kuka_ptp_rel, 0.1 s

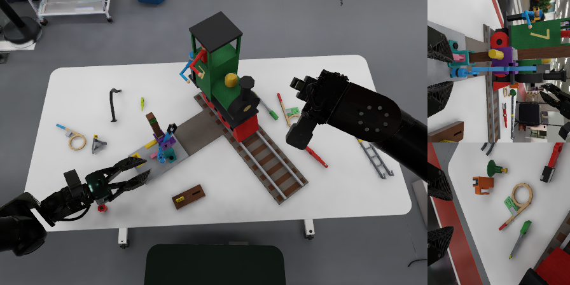R joints -68 -54 73 -100 57 -11 66, 607 -267 190, 62 -15 -77, 39 91 14, 39. L joints -68 56 -142 -74 70 -63 -13, 415 201 67, 52 -82 -24, -85 -53 -3, 29. Camera 161 -12 856, 39 1 -92, 0 -100 -1

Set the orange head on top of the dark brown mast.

R: PTP_REL {A1 -0.04, A2 0.29, A3 0.19, A4 1.14, A5 -0.07, A6 -0.28, A7 -0.09}
R: GRIP(40.4)
L: GRIP(29.5)
